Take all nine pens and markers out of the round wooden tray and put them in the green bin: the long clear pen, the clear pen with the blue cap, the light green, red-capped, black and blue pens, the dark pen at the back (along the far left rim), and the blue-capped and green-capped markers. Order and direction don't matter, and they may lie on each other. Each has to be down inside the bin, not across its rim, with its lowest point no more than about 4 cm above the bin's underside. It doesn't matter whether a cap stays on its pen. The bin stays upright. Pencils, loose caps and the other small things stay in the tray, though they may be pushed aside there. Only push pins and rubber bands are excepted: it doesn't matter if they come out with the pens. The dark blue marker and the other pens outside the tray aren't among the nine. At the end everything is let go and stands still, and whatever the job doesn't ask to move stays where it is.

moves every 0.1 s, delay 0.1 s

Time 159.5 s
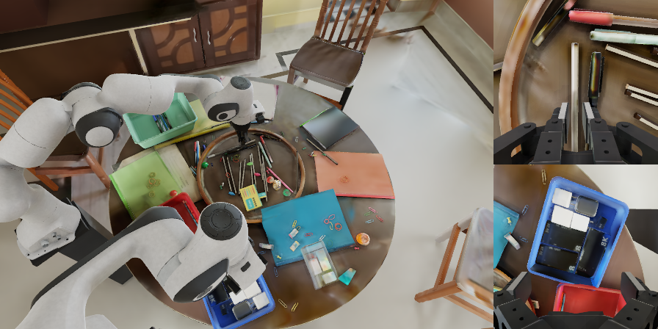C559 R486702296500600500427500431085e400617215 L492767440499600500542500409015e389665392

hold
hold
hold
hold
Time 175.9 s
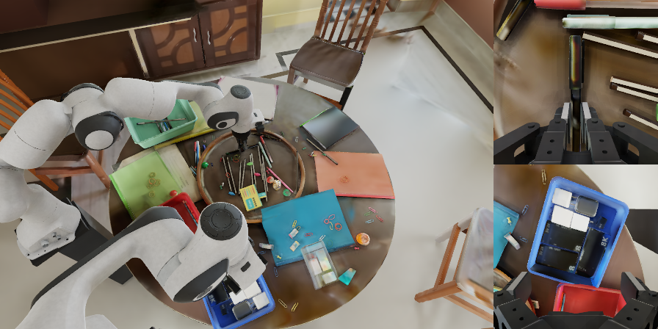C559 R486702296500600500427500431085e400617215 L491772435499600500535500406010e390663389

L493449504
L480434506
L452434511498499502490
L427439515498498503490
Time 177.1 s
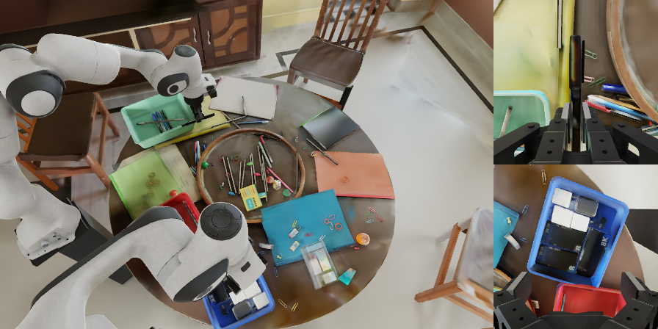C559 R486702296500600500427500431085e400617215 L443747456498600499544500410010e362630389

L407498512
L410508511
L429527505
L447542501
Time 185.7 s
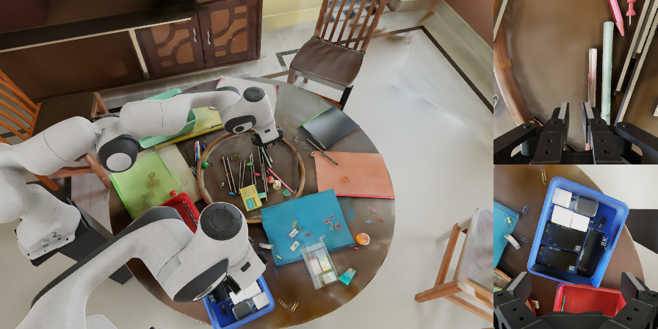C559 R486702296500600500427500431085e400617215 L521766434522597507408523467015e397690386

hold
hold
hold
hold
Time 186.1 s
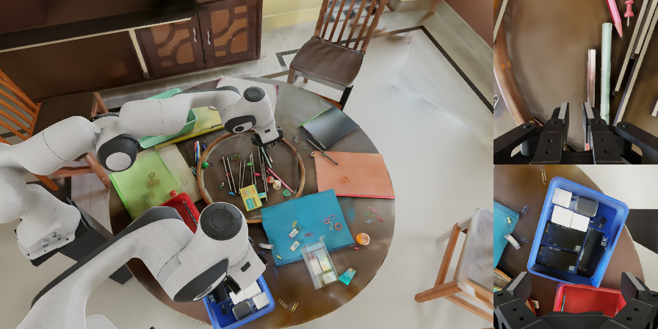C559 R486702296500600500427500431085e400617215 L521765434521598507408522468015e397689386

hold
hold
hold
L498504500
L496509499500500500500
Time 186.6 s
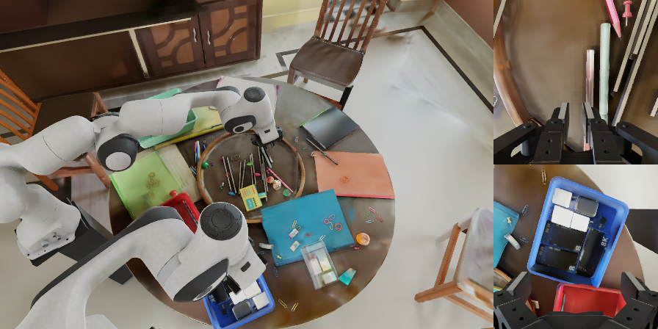C559 R486702296500600500427500431085e400617215 L521766434521598507408522468015e397689386

L495511498
L496510498500499501500
L497509499e500499501
L499507499
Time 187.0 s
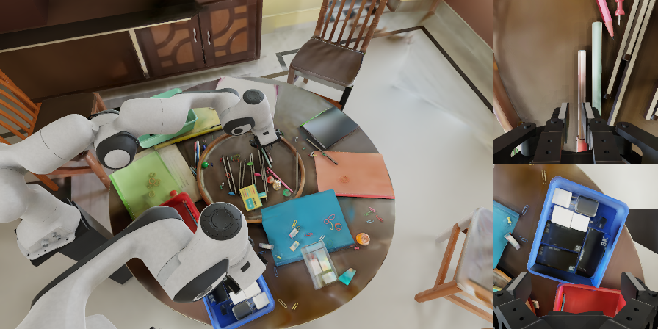C559 R486702296500600500427500431085e400617215 L519769433519598506407520468015e396687387

L500506500
L501506500
L502505501
L503505501
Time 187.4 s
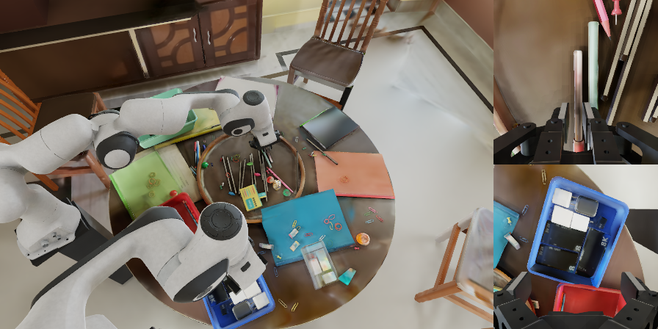C559 R486702296500600500427500431085e400617215 L519770433519598506407520468015e396687387

L504505501
L504506502
L505506502501499498500
L506506502
L506507502
L506507502
L506508502
L506508502
L506508502
L506508502
L506508502
L506508502
L505507502
L505505501
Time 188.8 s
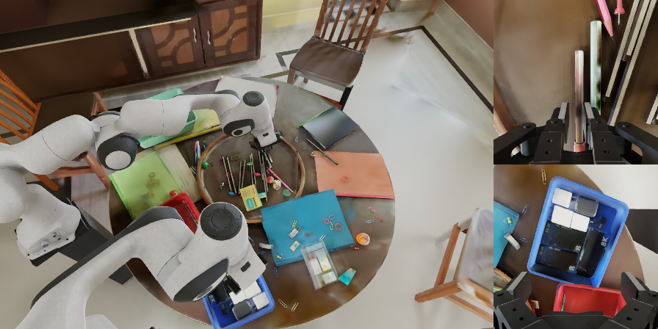C559 R486702296500600500427500431085e400617215 L519771433520598506408521468015e397689387

L503502501
L502499501
hold
hold
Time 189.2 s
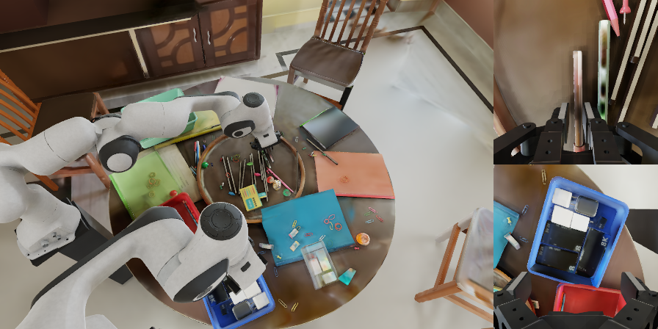C559 R486702296500600500427500431085e400617215 L520772433520598507408521467015e397691386

hold
L501501501
L501502501
L501503501
L501505500
L501505500
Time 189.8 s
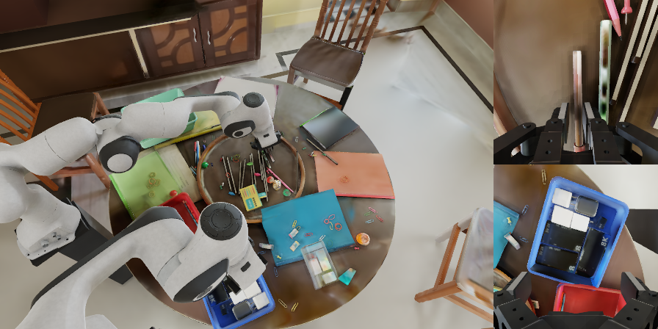C559 R486702296500600500427500431085e400617215 L520772433521598507408522467015e397692386

L501506500
L500507500e500503500
L500507500e500503500
L500507500501500499485
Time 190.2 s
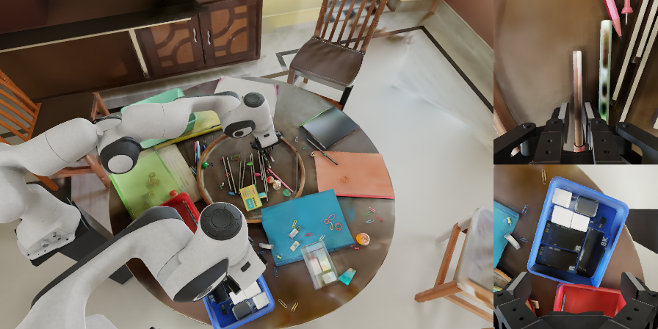C559 R486702296500600500427500431085e400617215 L520772433520598507408521467015e397692386

L500507500501500499485
L500507500501500500489e500502500
L499505500501501500493
L498504501501501500493
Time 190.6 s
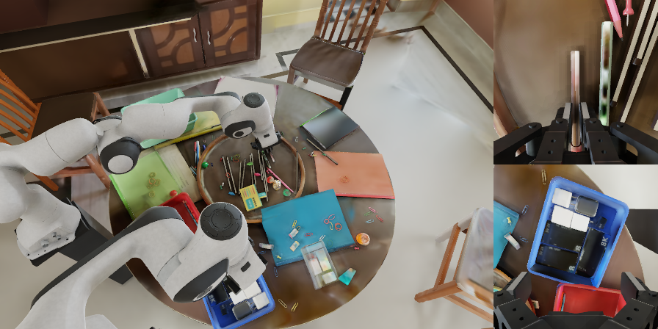C559 R486702296500600500427500431085e400617215 L520772433520598507408522466008e397692386

L498504501501501500493
L498504501
L498504501
L498504501
L498504501
L498504501
L498504501
L498504501
L498504501
L497501500
L496499500
L495498500
L494498500
L493496501
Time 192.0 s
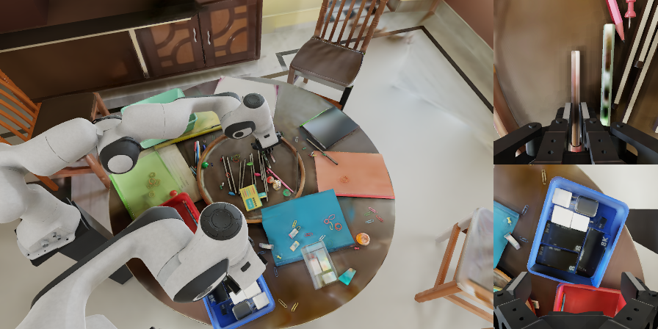C559 R486702296500600500427500431085e400617215 L521772433522597507409523466008e397692386

L492495501
L492492501
L492489501
L492484501
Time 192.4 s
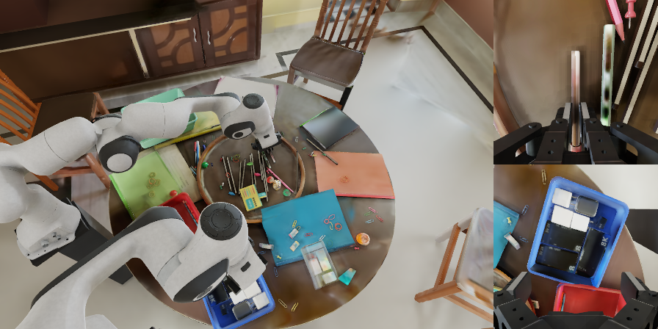C559 R486702296500600500427500431085e400617215 L521772433522597507409523466008e397691386

L492480501
L490471501
L489463500
L477449503
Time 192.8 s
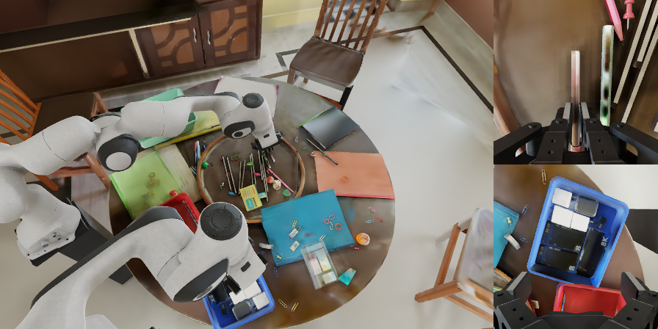C559 R486702296500600500427500431085e400617215 L521770433522597507409523467008e396688387

L464438505
L439436512
L416438517499500504493
L395452519497499506493
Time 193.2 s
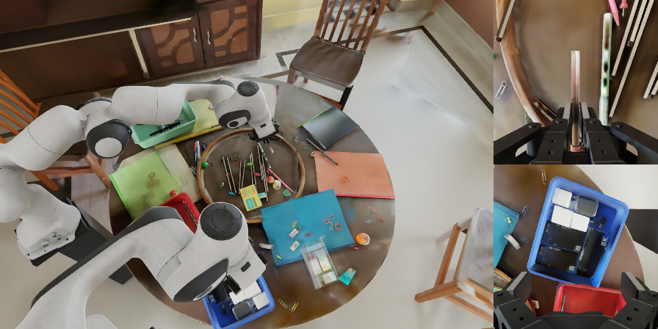C559 R486702296500600500427500431085e400617215 L517756438525596509410526466008e392673390

L377473514495500510493
L368497506493500514493
L368509501492500514493
L376503504492499512493
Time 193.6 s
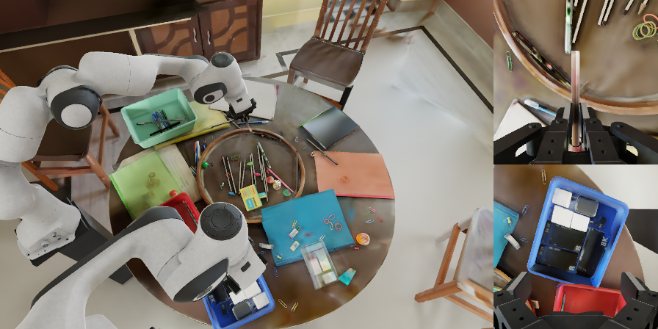C559 R486702296500600500427500431085e400617215 L491746452519598508410520461008e378650396

L385489509493498510493
L389480514495497508493
L390477515495497508493
L390478514495498508493
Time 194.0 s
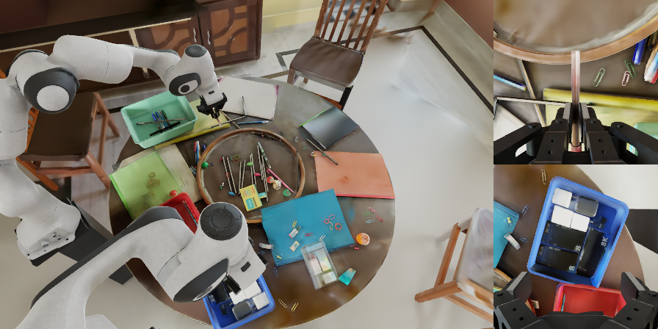C559 R486702296500600500427500431085e400617215 L457748463509600503411509455008e364637398

L390481514495499509493
L391491514496500507493
L394500513496500505493
L410521507497501503493
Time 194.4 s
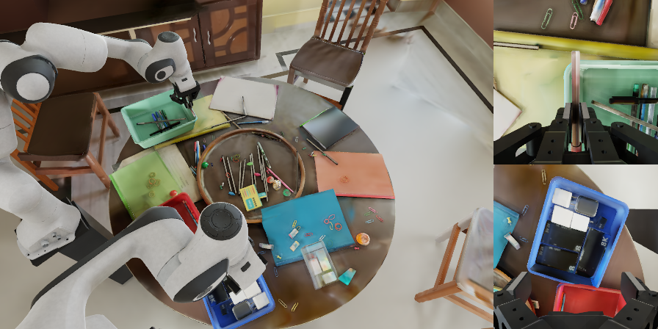C559 R486702296500600500427500431085e400617215 L428747474502600500413502451008e353631399

L426538502498502502493
L454547493
L476551487499503500493
L491542486500503500493
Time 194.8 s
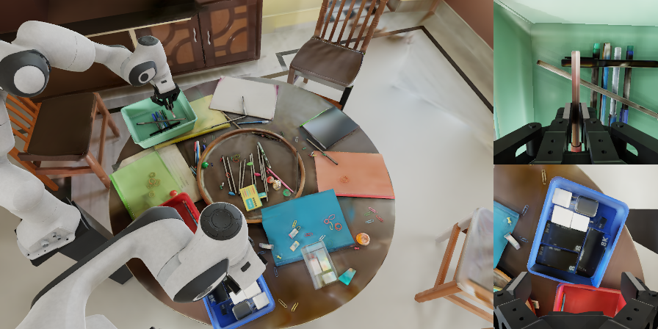C559 R486702296500600500427500431085e400617215 L411758478501600498413500450008e349631401

L496532489500503500493e508508505
L495515492501503500493
L495502494501503501493
L495494495
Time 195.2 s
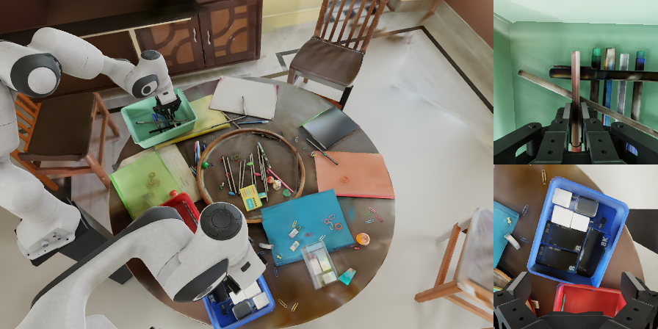C559 R486702296500600500427500431085e400617215 L411770476501600498413500451008e351636405

L494492494
L494492494
L494492494
L494492494
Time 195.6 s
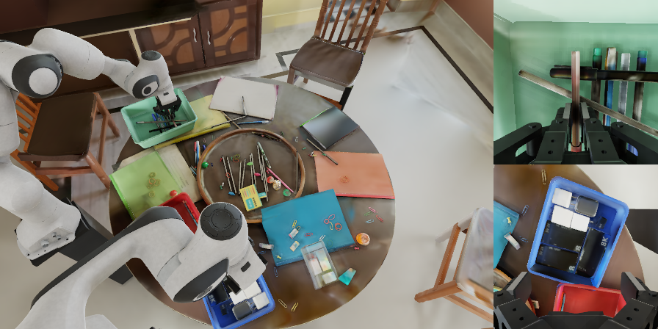C559 R486702296500600500427500431085e400617215 L411770476501600498413500452008e352636405

L494493494
L495494493
L496496494
L498498496
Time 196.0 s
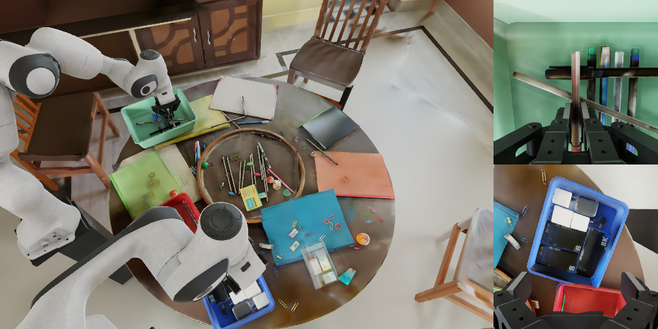C559 R486702296500600500427500431085e400617215 L410769475500600499412500453008e351635404

L500500498
hold
hold
L501501501
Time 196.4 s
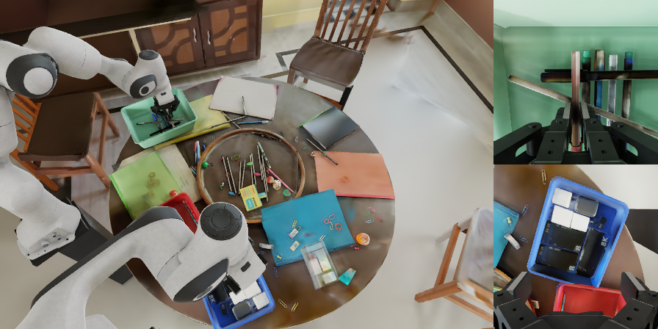C559 R486702296500600500427500431085e400617215 L409768474500600498412499453008e351633403

L501501501
L501501502
L501501502
L501501502
L501501501
L501501501
L501501501
L501501501
L501501501
L501501501
L501500501500500500514
L501500501500500500507
L501490501500500500507
L501480501
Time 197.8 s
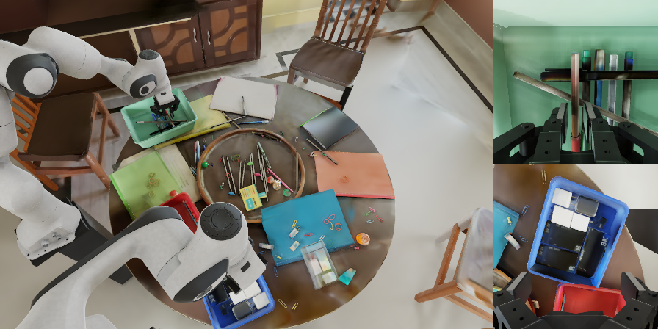C559 R486702296500600500427500431085e400617215 L410768475500600498412500453017e351633403

L507460496
L512440490
L533435476
L552437464
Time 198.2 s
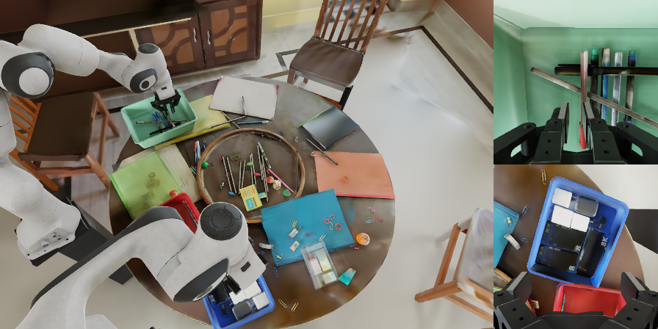C559 R486702296500600500427500431085e400617215 L413759476502600499412501453015e351631400

L568457453499500500500
L577477448500500500500
L579494448500501499525
L578504451500501499525
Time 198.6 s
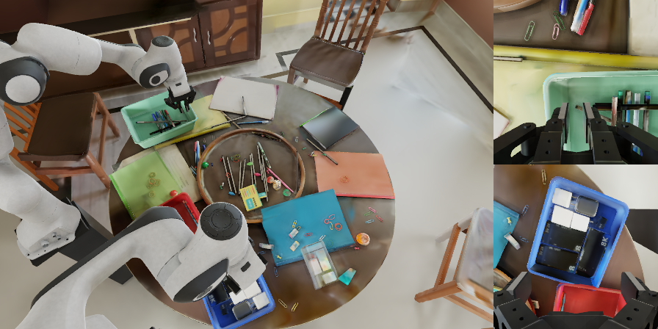C559 R486702296500600500427500431085e400617215 L438745461505600500410504456018e356628392

L578509457501502498522
L579511462502502498513
L581511464503502497500
L584510465504502497500
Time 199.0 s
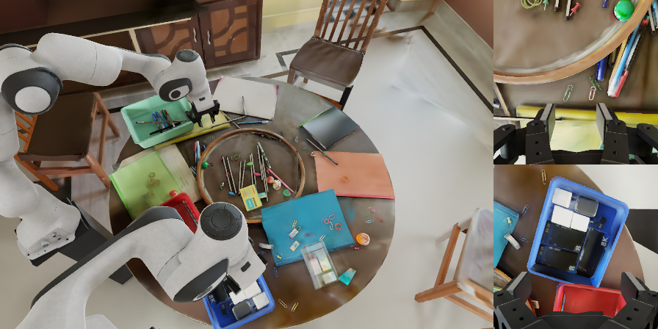C559 R486702296500600500427500431085e400617215 L459746447507600500409507460040e364632390

L586510465504502496500
L588510465504502496500
L588511466503502496500
L589513467503501497500
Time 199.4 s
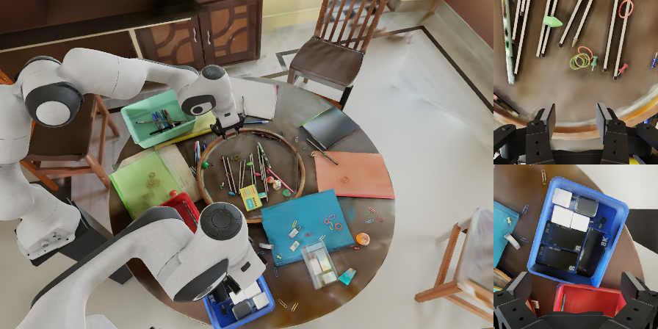C559 R486702296500600500427500431085e400617215 L485748432513599503407513465040e376641389

L585519470
L582525473
L569534484502497501500
L557541493502497501500
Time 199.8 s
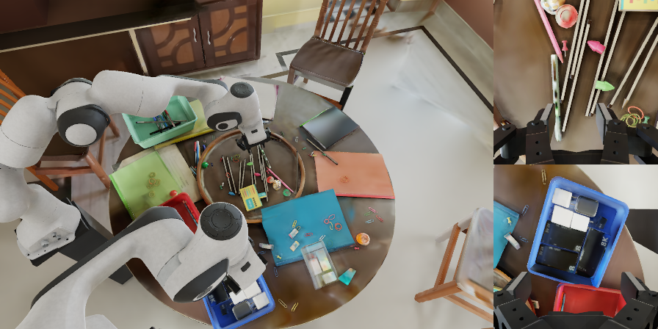C559 R486702296500600500427500431085e400617215 L509752418515599502407515468040e389657385

L539540505503496501500
L526535512503496500500
L515521516503496500500
L507508516502496500500
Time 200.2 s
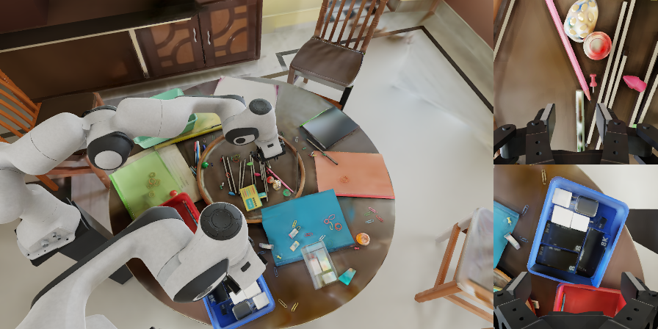C559 R486702296500600500427500431085e400617215 L521765414515599503406515468040e398678381

L503499514502497501500
L501495512502497501500
L499495509502498501500
L498497508502498502500
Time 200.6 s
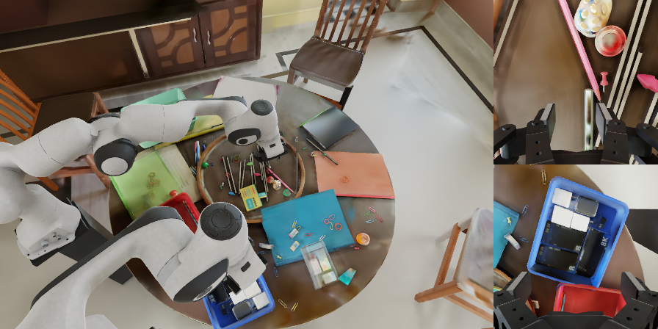C559 R486702296500600500427500431085e400617215 L522766416516599503407516467040e399685381

L498499506502498502500
L499500504
L500501501
hold
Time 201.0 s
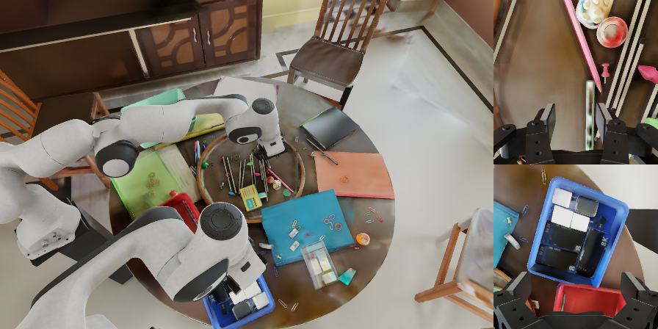C559 R486702296500600500427500431085e400617215 L522765418514599505407515466040e399686380

hold
hold
hold
hold
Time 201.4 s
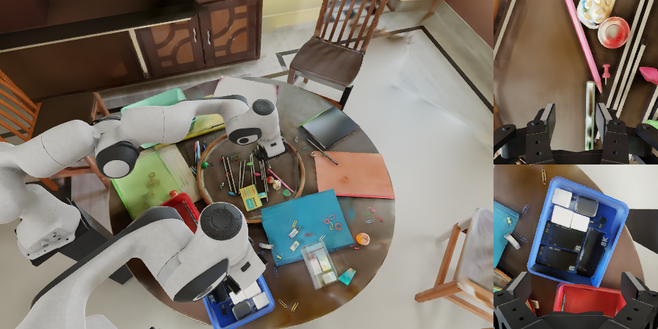C559 R486702296500600500427500431085e400617215 L522766418514599506407515465040e399687380

L497504498499500500475
L494508497499501501475
L493510496499501501479
L493511497499501501488
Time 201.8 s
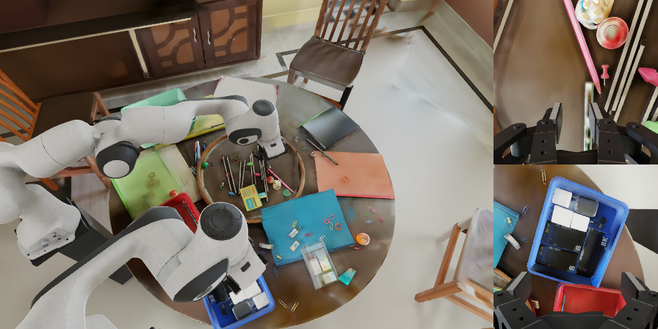C559 R486702296500600500427500431085e400617215 L522767418513599505407514465023e399687380

L495509498
L496507500
L498506501
L498506501
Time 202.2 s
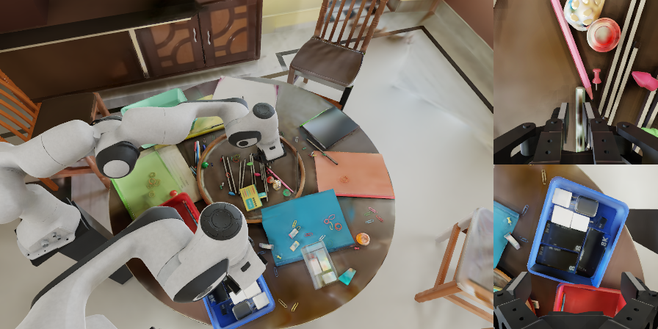C559 R486702296500600500427500431085e400617215 L520770417511599505407512466015e399687380

L499505502
L500505502e499498502
L500504502
L500504502
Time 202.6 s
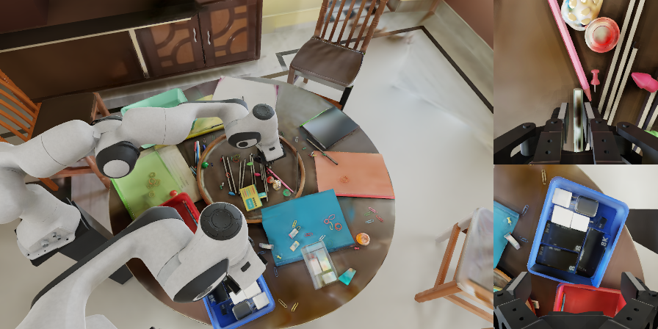C559 R486702296500600500427500431085e400617215 L520771417511599505407512466015e399687380

L500504502
L500504502e499499502
L500504502e499499502
L499504502e499499502
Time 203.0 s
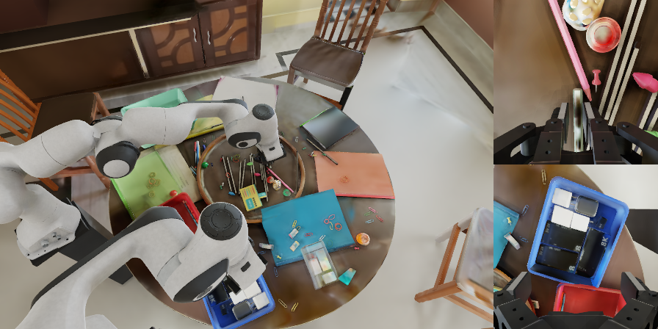C559 R486702296500600500427500431085e400617215 L520771417512599505407513466015e399687380

L498504501e499499502
L497504500
L497504500
L497504500
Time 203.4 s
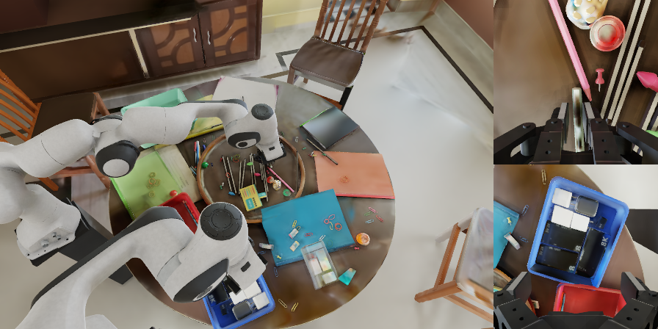C559 R486702296500600500427500431085e400617215 L521771417513599505407514466015e399687381

L497504500
L497504500
L497504500
L497505500
L497506500
L497508500
L497509500e500508500
L497510500e500508500
L497511500e500509500
L497511500e500510500
L497511500e500510500
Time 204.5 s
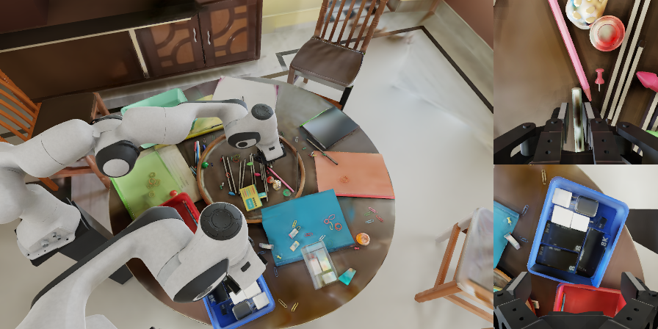C559 R486702296500600500427500431085e400617215 L521771417513599505407514466015e399687381

L497511500499500501485e501510500
L497512500499500501485e501510500
L497512500499500501488
L497513499
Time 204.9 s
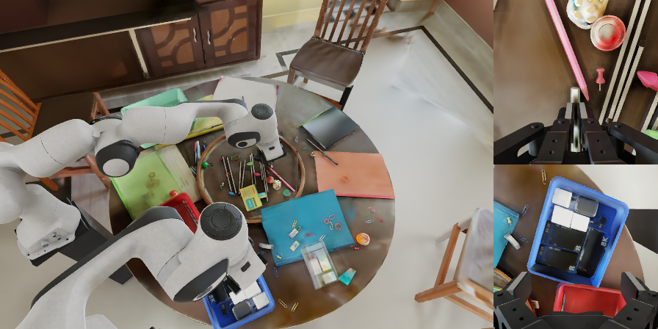C559 R486702296500600500427500431085e400617215 L521770417513599505407514466003e399687381

L497513499
L497512499
L497512499
L497512499
L497512499
L497512499
L497512499
L497512499
L497512499
L497512499
L498505500
L500498501500500500499
L499495501500500500514
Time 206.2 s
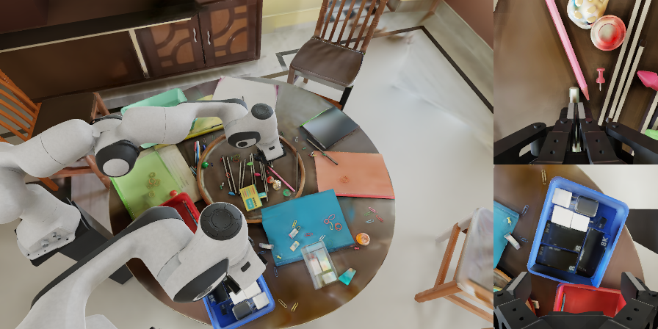C559 R486702296500600500427500431085e400617215 L521770417514599505407514466002e399687381

L499493500500500500513
L502489506500499498535
L505485512501497496526
L505483513501497497524
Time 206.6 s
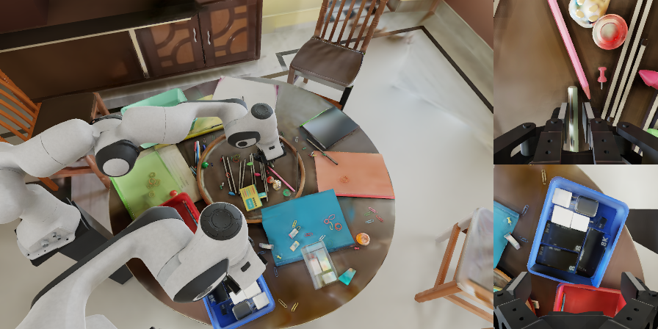C559 R486702296500600500427500431085e400617215 L521770418515599505408516465019e399686381

L503483511501498498516
L502486506500499499507
L502489503
L502491500
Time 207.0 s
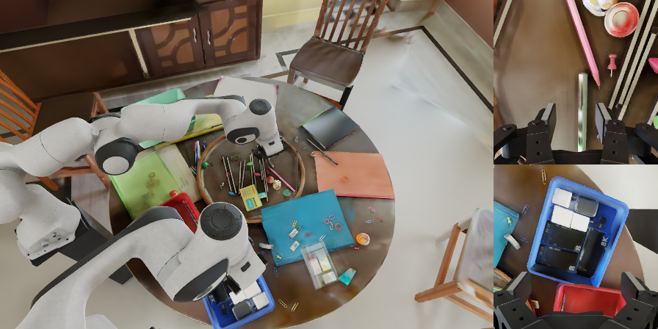C559 R486702296500600500427500431085e400617215 L522767421517598506409518464039e399686382

L502492500
L502492500
L502492500
L501493499
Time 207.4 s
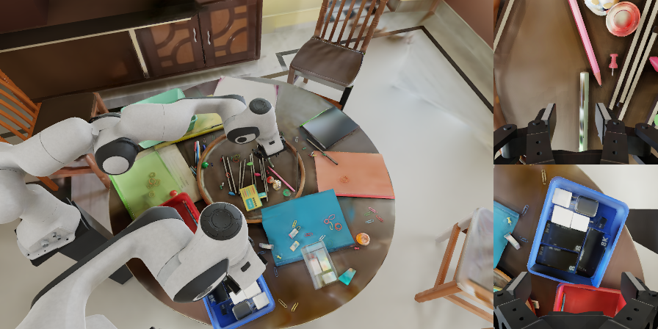C559 R486702296500600500427500431085e400617215 L522767422517598506409519464039e399686382

L500496498
L499498497
L498499497
L498500497
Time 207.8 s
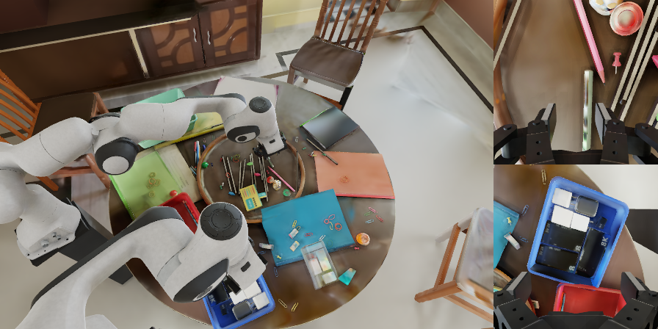C559 R486702296500600500427500431085e400617215 L523765422518598507409519463039e399686382

L499500498
L499500498
hold
hold
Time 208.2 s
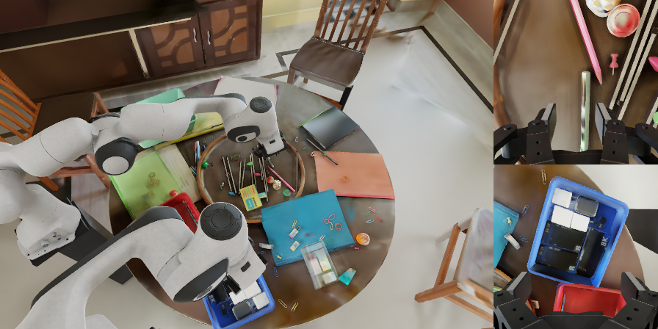C559 R486702296500600500427500431085e400617215 L522765421517598506409518463039e399686382

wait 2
L498504500500501501477
L497509500500501502477
L496511500500501502480
L498512500500501501489
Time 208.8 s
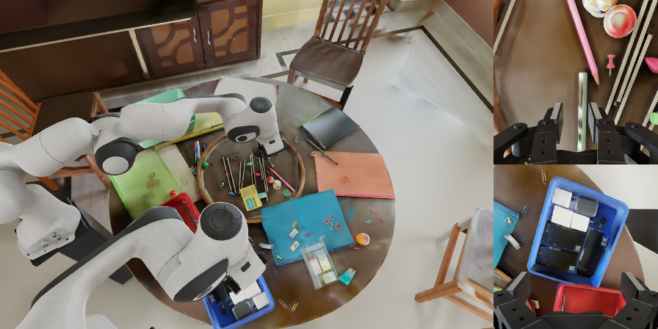C559 R486702296500600500427500431085e400617215 L521766421515599506408516463021e399686382

L499513501
L499514501
L500514501
L500513501
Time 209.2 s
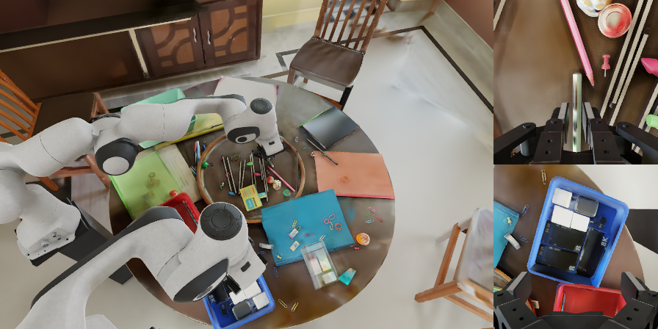C559 R486702296500600500427500431085e400617215 L520768421514599505408515463015e399686382

L502512502
L503512503e501514499
L503511503
L504510504
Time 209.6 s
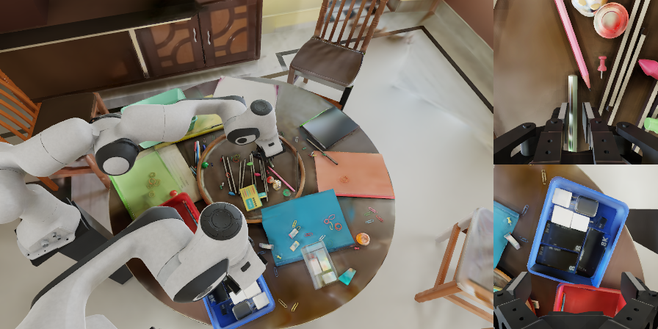C559 R486702296500600500427500431085e400617215 L520769420513599505408514463015e399686382

L504508504e501514498
L505507504
L505507504e501513498
L505507504
L505506504e501513498
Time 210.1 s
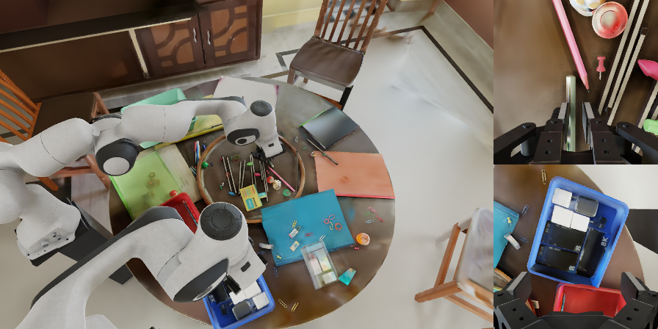C559 R486702296500600500427500431085e400617215 L520770420513599505408514463015e399687382

L504505504e501512498
L503504503e501511498
L501503503e501510498
L501501502e501508498
